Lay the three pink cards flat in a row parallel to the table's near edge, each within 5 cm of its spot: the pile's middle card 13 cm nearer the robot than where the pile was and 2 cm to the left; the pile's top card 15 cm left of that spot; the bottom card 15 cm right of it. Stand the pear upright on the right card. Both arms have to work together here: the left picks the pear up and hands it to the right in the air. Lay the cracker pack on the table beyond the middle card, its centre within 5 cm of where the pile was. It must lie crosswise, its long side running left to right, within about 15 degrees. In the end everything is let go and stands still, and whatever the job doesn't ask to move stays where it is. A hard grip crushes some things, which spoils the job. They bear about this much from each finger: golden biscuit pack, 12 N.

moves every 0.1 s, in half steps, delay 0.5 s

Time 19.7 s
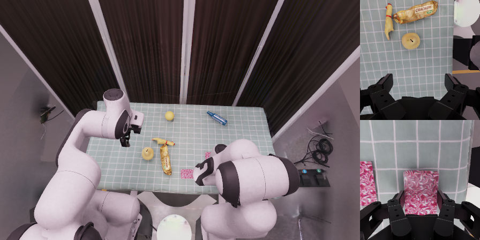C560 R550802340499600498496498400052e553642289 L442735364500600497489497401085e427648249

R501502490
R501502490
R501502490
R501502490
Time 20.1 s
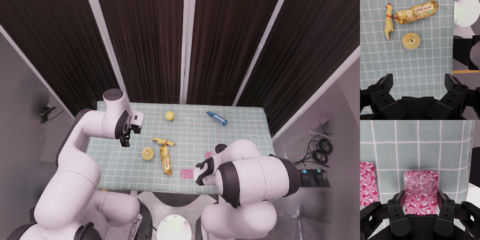C560 R551802340499600499495498400052e553642289 L442735364500600497489497401085e427648249

R501502490
R502502492
R500502492
R500502492
R500502494
R502502494
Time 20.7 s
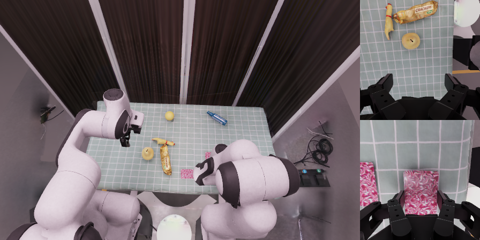C560 R551802340499600498495498400052e553642289 L442735364500600497489497401085e427648249

R502502494
R502512494
R502522494502500498500
R502526494
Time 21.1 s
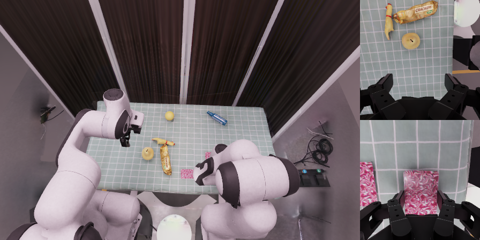C560 R550802340499600498496498400052e553642289 L442735364500600497489497401085e427648249

R502532496
R498528498
R490524503
R486516509
R487512511
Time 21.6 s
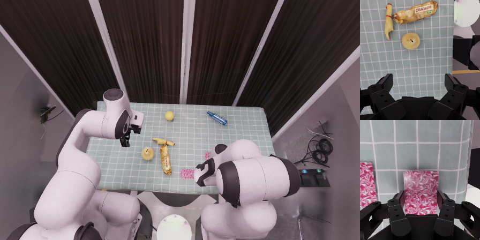C560 R551803339501600498497498400052e554642290 L442735364500600497489497401085e427648249

R489510513
R491510513
R491510513
R495508512
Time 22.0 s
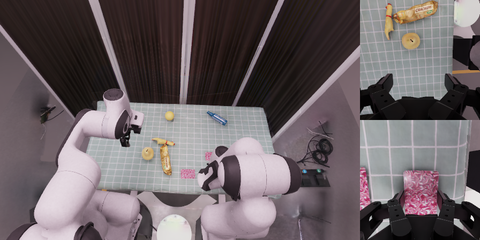C560 R552805337501600497496497400052e555643292 L442735364500600497489497401085e427648249

R497504514
R501498518
R501496518
R501496518
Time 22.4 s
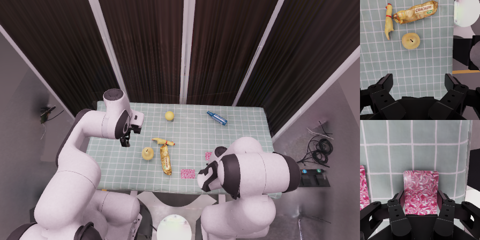C560 R551806337501600498496498400052e555644294 L442735364500600497489497401085e427648249

R501496518504500500512 L500516508498506494500
R501496518504500500512 L501530518497514490500
R501478524498500500509 L502560534493532476500
R502458528492500500500 L507584550490548462500
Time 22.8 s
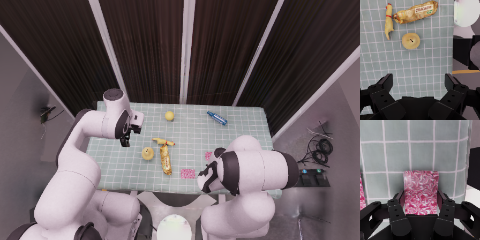C560 R551807337500600498495498400052e555644296 L442735364500600497489497401085e427648249

R508444568494496500511 L509604558485562451500
R516430605500494500511 L510612564481570445500
R526440643506492500507 L510608570481576443500
R531458661510492499500 L508602578481578443500
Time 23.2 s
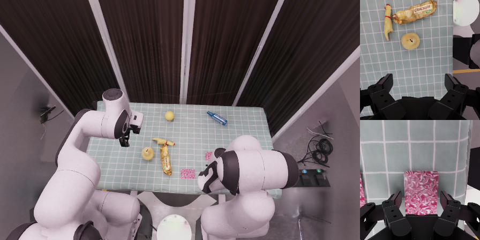C560 R551807337500600498494498400064e555644295 L441736365502600496482496402085e426646253

R528486641508492502500 L506602580481580445500
R524512613502492500500 L506604578479582445500
R518528569498494500500 L508618574479584445500
R514532541496494500500 L512632571479584445500
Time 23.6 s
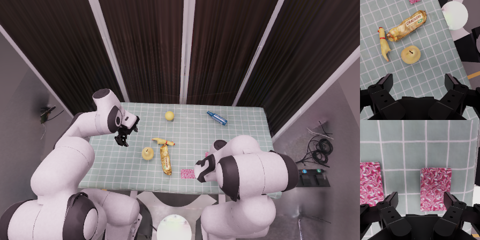C560 R551801349500600497495497400075e555644294 L442750370526595484450499414085e423642271

R509520524 L523646549482560461500
R507506518 L530654528487538475500
R507496516 L530624506491518484500
R507490516 L528588494495508490500
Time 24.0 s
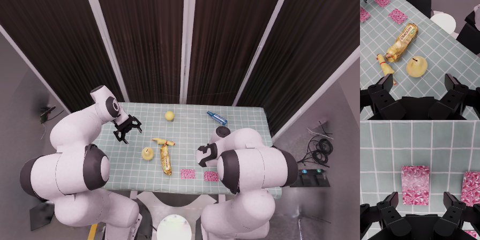C560 R554799367500600502497502400075e556645299 L442763377541583463421513440085e428643301

R507488514 L516550501502502494500
R507490512 L510526507
R506492506 L507512510506498496500
R502494500 L505510510
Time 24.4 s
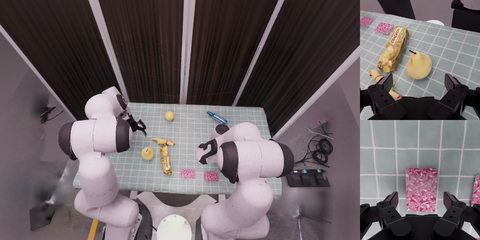C560 R554803368500600500498500400075e557648305 L446784380541573446411522461085e436653327

R498496498 L505510510
R496496496 L505510510
R496496496 L504510508
R498496496 L504510508
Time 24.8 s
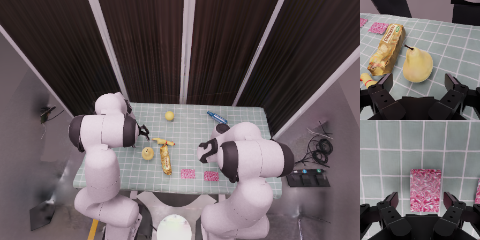C560 R555803370500600501499501400075e557648305 L448789379541572444410522462085e438657333

R500496496 L502508506
R502496496 L502508502
R502496496 L500506500
R502498496 L500504498
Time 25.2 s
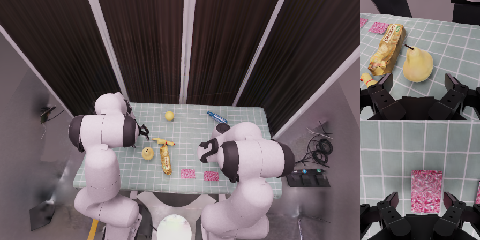C560 R555803370500600501499501400075e557648305 L448789379542572444410523462085e438657333

R500498494
R500500494
R500500494
R500500496
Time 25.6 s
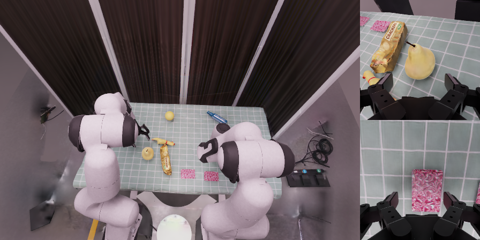C560 R555802370500600502499502400075e557648305 L448790380543572446411525462085e438657333

hold
hold
hold
hold
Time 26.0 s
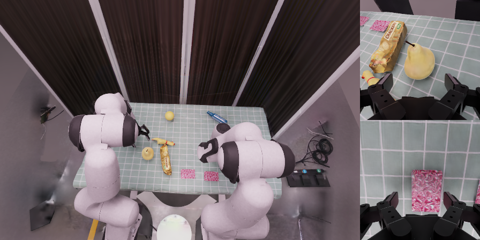C560 R555802370500600501499501400075e557648304 L448791380543572446411525462085e438657334

R498510494498502500500 L509510489
R497520488496504500500 L517522481
R497526488 L526538469
R497532490 L534550458
R498532496 L532550460
R498532502 L526546465
R498528506 L519534475
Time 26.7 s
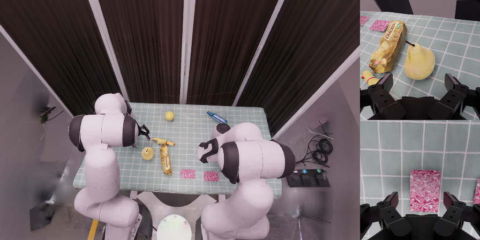C560 R555802369500600501499501400075e557648304 L449792379543572446411525462085e438658334

R499524510 L515526481
R499520512 L511518487
R499518514 L510514491
R499518514 L508510496
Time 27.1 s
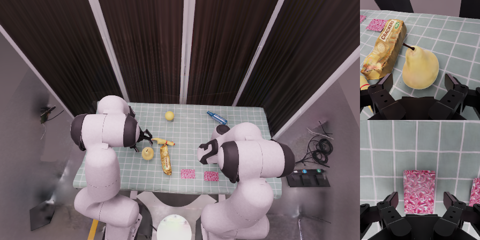C560 R555804366500600498499498400075e557648305 L454798374544572446411525461085e439658334

R499516512 L506508498
R499512510 L504506500
R498508508 L504506500
R498502508 L504504500
